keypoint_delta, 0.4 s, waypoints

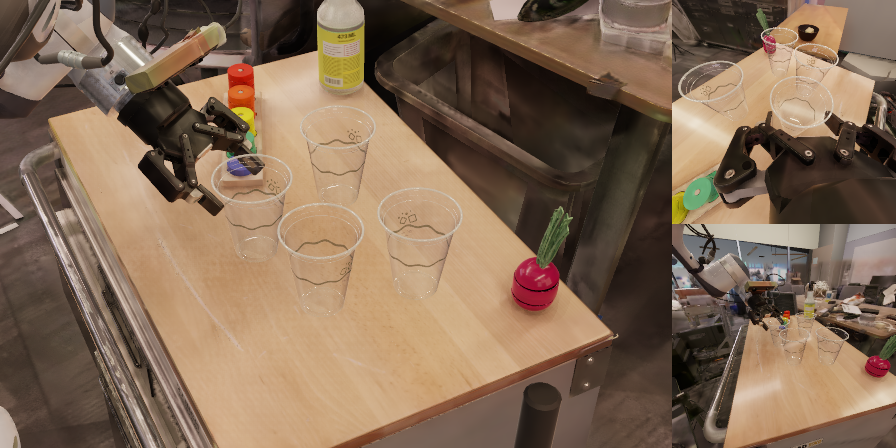R -113 737 952, 73 57 -38, -46 0 -89, 87. Camera 819, 0 64 77, 100 0 0

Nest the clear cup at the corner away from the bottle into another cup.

R498501499495500490507500511
